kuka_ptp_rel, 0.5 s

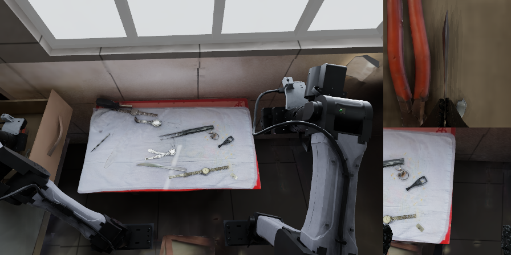R joints -13 78 98 -84 -7 -13, 280 -272 297, 44 2 -90, 1 -100 -1, 94. L joints 52 138 122 -56 0 50, 336 659 55, 20 24 -95, 4 -97 -24, 4. Camera 7 -25 821, 45 0 -89, -3 -100 -2

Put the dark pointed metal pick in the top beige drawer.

L: PTP_REL {A1 0.04, A2 -0.02, A3 0.31, A4 -0.20, A5 0.09, A6 0.14}
L: GRIP(36.3)
